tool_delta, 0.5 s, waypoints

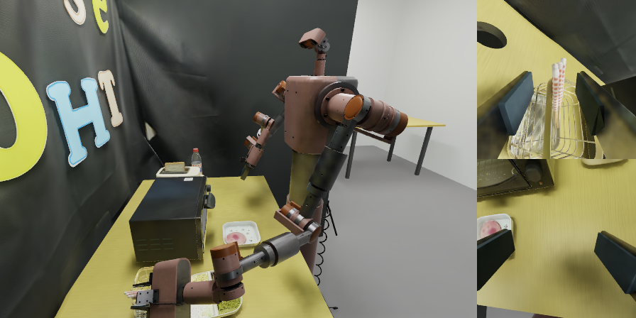R 22 478 1068, -47 86 -21, -5 21 98, 78. L -255 531 436, -84 44 32, -9 -69 72, 40. Camera 652, 0 34 94, 100 0 0

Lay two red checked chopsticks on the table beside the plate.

R499498500501500500499 L503502506499501501499
